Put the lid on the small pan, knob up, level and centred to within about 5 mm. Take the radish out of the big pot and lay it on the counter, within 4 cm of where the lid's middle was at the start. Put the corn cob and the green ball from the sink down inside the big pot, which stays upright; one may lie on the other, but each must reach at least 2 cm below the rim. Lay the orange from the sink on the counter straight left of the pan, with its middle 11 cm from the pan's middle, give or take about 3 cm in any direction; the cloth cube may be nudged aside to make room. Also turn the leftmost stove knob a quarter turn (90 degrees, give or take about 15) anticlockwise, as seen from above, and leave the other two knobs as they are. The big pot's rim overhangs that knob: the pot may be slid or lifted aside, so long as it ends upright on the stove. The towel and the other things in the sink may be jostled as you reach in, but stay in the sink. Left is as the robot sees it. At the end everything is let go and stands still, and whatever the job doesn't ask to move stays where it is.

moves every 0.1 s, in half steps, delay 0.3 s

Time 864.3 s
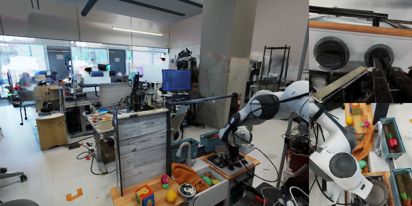C513 R638669497499600502419500442018e631533400

R523468462492500494500
R523432462492500494500
R519400464495500493500
R496402476500496490508
R471418484506492487508
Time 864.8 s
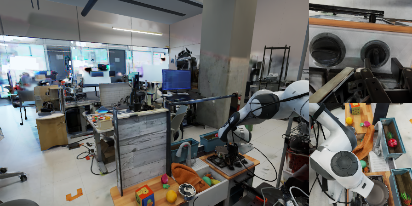C513 R638667496498600501418499442036e630531400

R437454464509484476507
R412486444512480466500
R393510428517474457500
R382520419520472454500
R388528422523472456500
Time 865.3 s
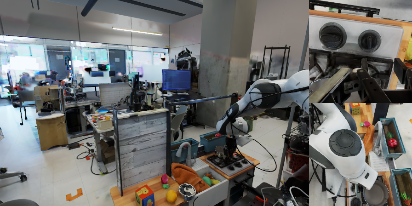C513 R631655495506600504422507437045e622521396

R400532429523472462500
R419538444522474466500
R433544456521476471500
R456538475519480477500
R472528487517484483500
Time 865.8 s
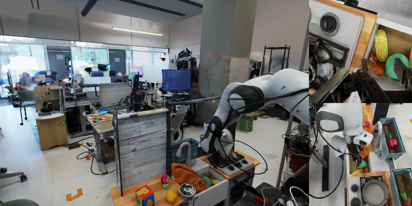C513 R605662481530594516439532427045e595520388

R494512501513490490500
R508500509509492495500
R514492514508494499500
R514490514508496499500
R511492512507496501500
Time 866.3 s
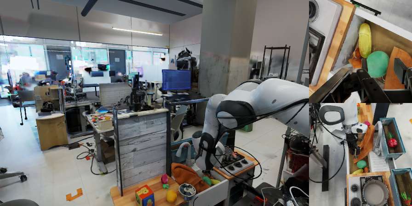C513 R596668475538589524449542425045e581527380

R509494508506496499500
R507498504
R506498499
hold
hold
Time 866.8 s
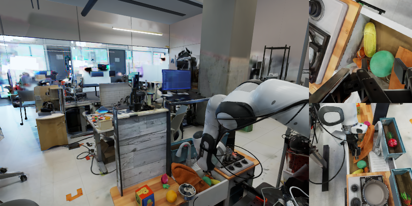C513 R598667477538589527450544425045e581527380

hold
hold
hold
hold
hold
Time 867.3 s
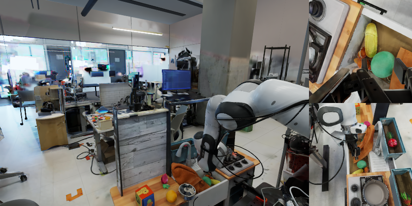C513 R598667477538588528451545425045e580528380

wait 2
R499518517502496501500
R499536533503494500500
R509566546501490498500
R520592555503486497500
R531608557501484496500
R538618552499484494500
R533606542497486495500
R523590535495490496500
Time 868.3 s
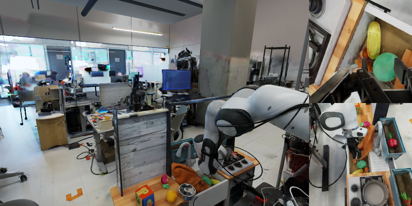C513 R601675481539587531455547424045e582536382

R513572531496494499500
R509560530496496502500
R508554528
R511550524
R514548521
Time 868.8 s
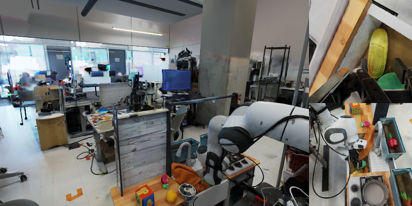C513 R608690485541586532460548422045e587552386

R515546517
R508532509494500501500
R504518501494500501500
R500500500500500500500
hold
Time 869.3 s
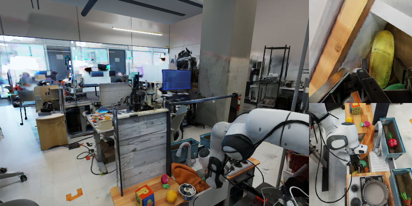C513 R611696488540586533460548422045e591558387

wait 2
R500500500500500500460
R498502499500500500460
R498502499500500500460
R500502497500500500467
R505502497498500499472
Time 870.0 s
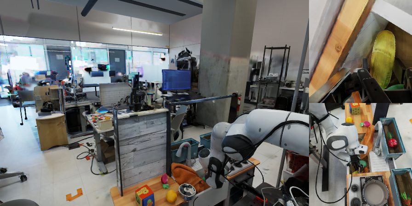C513 R611696488540586533460548422034e591559387

R507502498498500499472
R507502498498500499472
R507502498
R507502498
R507502498
R506502499
R506502499
R506502499
R506502499
R506502499
R506484489
R505464481
R499438479496500499490
R491410477
R478388477
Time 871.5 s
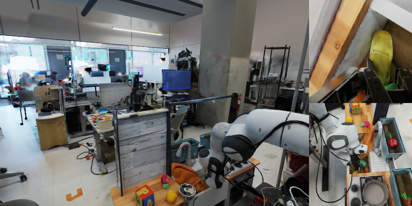C513 R611696487540586533460549422028e590557387

R467376471496502502490
R463364482500510513490
R461360494504518521490
R468346492503528531490
R471338484502534535490
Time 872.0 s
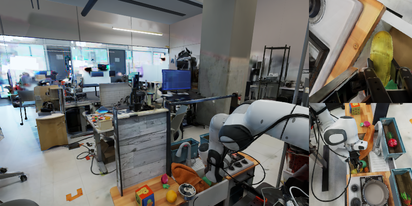C513 R610682486541585532460548422028e588544387

R478334479501538542490
R479334478502540545490
R498358499503540547490
R515382520505540548490
R533422548509538546490
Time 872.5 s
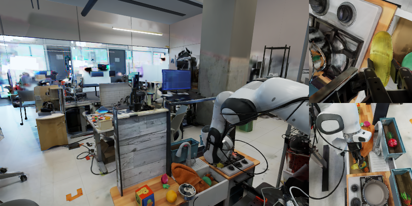C513 R610656490532590530439544435028e592523387

R547454572510534544490
R552476591514532540490
R551486609518530538490
R549490620522530536490
R547496629523528535490
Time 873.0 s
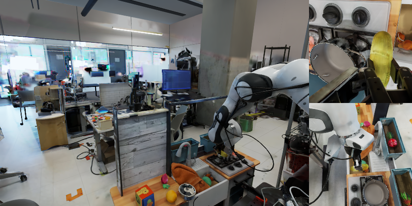C513 R622642498517594529416529455028e609510390

R546508628525526533490
R542518625526524529490
R526544614525516523490
R510566608526510519490
R493572582521504512490
